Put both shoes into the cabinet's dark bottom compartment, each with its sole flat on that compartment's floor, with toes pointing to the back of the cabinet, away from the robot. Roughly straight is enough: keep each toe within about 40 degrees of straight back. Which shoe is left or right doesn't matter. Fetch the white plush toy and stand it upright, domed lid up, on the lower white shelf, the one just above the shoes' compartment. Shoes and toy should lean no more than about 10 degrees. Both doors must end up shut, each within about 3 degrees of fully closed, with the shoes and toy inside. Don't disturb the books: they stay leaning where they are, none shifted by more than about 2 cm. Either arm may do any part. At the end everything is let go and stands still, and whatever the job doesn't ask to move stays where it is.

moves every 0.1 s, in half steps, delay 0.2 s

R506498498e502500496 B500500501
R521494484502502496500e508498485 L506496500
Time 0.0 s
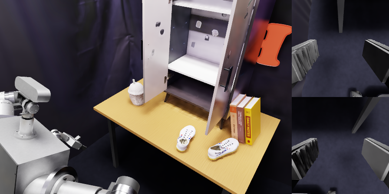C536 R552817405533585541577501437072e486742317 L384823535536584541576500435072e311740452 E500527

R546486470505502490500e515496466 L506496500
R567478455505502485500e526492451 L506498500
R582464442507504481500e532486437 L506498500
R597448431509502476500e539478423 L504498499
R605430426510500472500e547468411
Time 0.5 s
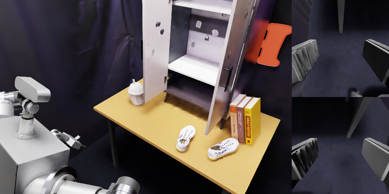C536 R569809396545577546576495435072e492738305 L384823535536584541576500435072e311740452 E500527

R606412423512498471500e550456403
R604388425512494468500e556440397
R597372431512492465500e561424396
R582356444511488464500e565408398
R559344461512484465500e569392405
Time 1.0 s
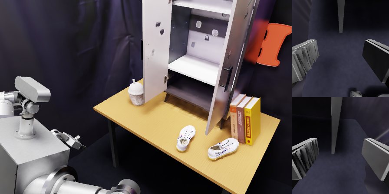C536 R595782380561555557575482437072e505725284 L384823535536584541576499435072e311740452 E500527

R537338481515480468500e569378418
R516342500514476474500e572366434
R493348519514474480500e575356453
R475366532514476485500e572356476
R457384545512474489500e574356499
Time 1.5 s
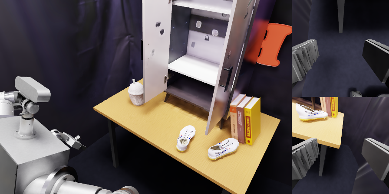C536 R603737379560526576580470448072e524694265 L384823535536584541576500435072e311740452 E500527

R447408552512476495500e575358522
R442428559513478502500e574370544
R441456554509484511500e570382564
R443480553505488514500e567398579
R447506546502492517500e562420592
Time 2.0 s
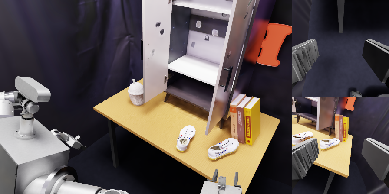C536 R590710393544512589588474460072e543660272 L384823535536584541576500435072e311740452 E500527

R454524538499498520500e556438600
R457540530496502520500e551458604
R462558517493506519500e544478602
R466568506490508519500e537492600
R469576495488508516500e531504593
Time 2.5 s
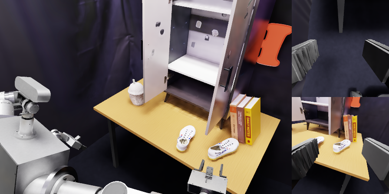C536 R578716403542519589591490459072e558644296 L384823535536584541576500435072e311740452 E500527

R469572492486508512500e524512582
R474566486486510512500e518520569
R477560480488508511500e513520558
R483548483490506506500e508518546
R487536488491504505500e506516532
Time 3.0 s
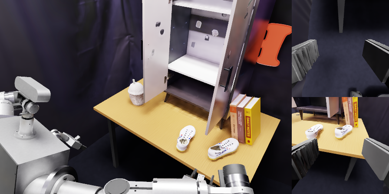C536 R572733400547533582587495451072e564646317 L384823535536584541576500435072e311740452 E500527

R491520492e503510516
R496508495e501506507
hold
hold
hold
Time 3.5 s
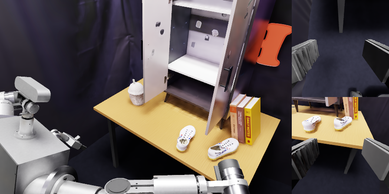C536 R570738398548538579586495450072e565649324 L384823535536584541576500435072e311740452 E500527

hold
R502520511508498501500 L512484495505502496500
R506540522517496501500 L525470489508504493500
R495564531517490495500 L535456480511504491500
R489578539520488490500 L544444475514506488500e482490476
R472572544517490493500 L553436467514506485500e477488477
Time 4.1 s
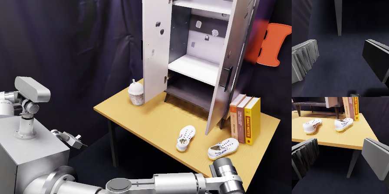C536 R572745402546528584588499452072e565660333 L390816533540580545574500433072e311739448 E500527

R455560545515494492500 L556428464518508484500
R436538545512502492500 L559426464518508484500
R417524548509508495500 L561424463517508483500e497490466
R402508549506514500500 L563422463515506481500e495490473
R392494547504518502500 L561424463517508483500
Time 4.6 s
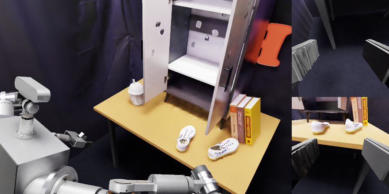C536 R559757415547511588588498453072e558687350 L406796524556564553569499428072e310737438 E500527

R389482544501520502500 L561424463518508481500
R387476541500520503500 L561426463515506481500
R385472539498520504500 L561426463514506482500e497498500
R387470538497522505500 L560424466515508481500
R387470538498522504500 L562424464517510480500
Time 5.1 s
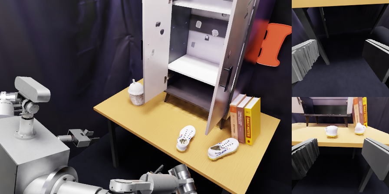C536 R530752426563510577577498436072e539706364 L423775514569544558565499424072e312735431 E500527

R384470541500520506500e380564539 L562424464515508481500
R385470542500522506500e369558530 L562424464517508483500e510508518
R388476539500522503500 L562422464515508481500e513510521
R398484539501518502500 L552434471514506482500
R411492538502514499500 L544444475511506485500
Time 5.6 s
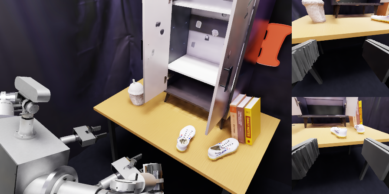C536 R497744438579514560561499421072e507720376 L441752504580520557558499419072e314737435 E500527

R437500531505508496500e410520494 L532460482508504491500e504514550
R461508526505504496500e439522482 L524472487505502493500e497514561
R484508509 L516484488505504496500
R496502501 L505496496
hold
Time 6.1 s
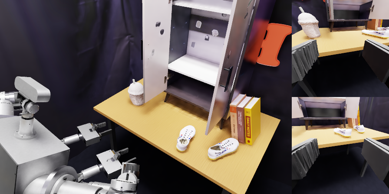C536 R485744444582511556556499417072e487723379 L448744500583510555555499417072e315739442 E500527

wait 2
B504503500
B507506500
B511510500
B513512500
B514513500
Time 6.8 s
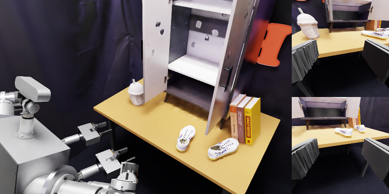C536 R485744446582511556556499417072e487723381 L448744502583510555555499417072e316739445 E500527

B515513500
B515513499
B515513499
B514513499
B514513500
